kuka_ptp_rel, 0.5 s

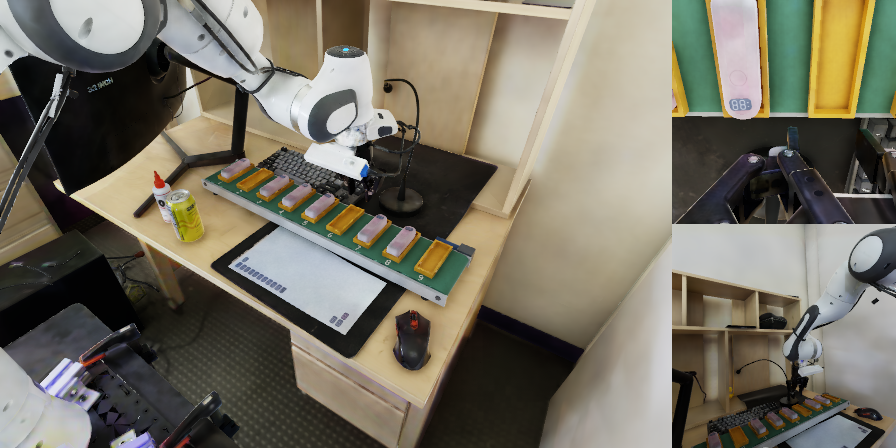R joints -2 39 -5 -95 6 145 -10, 726 -76 105, 18 -1 -98, 2 100 -1, 46. Camera 86 -468 632, 62 45 -64, 58 -81 -1

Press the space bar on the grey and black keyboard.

PTP_REL {A1 5.17, A2 0.37, A3 -0.64, A4 -0.92, A5 -0.65, A6 4.23, A7 5.80}
